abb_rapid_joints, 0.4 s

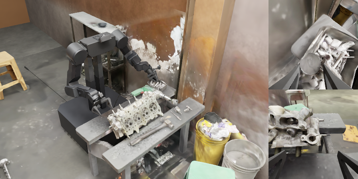R joints 14 5 -3 -123 -6 -1 41, 371 -232 117, 93 -1 -38, -2 -100 -2, 99. L joints -19 -36 -6 126 22 65 -62, 267 403 63, 51 38 -78, 65 -76 5, 43. Camera 1494 -986 1219, -61 56 -56, 67 74 0
T_ROB_R: MoveAbsJ [13.7,4.9,-2.8,-122.7,-6.4,-1.3,41.4], vmax, fine, tool0;
T_ROB_R: g_MoveTo 99.3;
T_ROB_L: MoveAbsJ [-19.4,-35.8,-6.4,125.8,22.1,65.0,-62.4], vmax, fine, tool0;
T_ROB_L: g_MoveTo 42.6;

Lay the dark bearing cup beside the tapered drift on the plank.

T_ROB_L: MoveAbsJ [-19.5,-35.3,-5.9,125.1,22.7,64.8,-62.0], vmax, fine, tool0;
T_ROB_L: g_MoveTo 25.2;
